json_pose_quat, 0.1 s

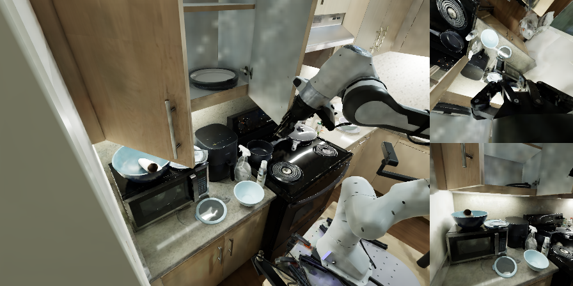R 323 126 643, 44 14 -88, -43 90 -7, 42. Camera 0 730 1061, 60 -55 -58, -67 -74 0
{"arm": {"position": [0.323, 0.126, 0.643], "rotation": [0.240, -0.224, 0.944, 0.017], "gripper": 0.042}}

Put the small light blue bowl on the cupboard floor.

{"arm": {"position": [0.340, 0.165, 0.611], "rotation": [0.208, -0.212, 0.955, 0.019], "gripper": 0.043}}
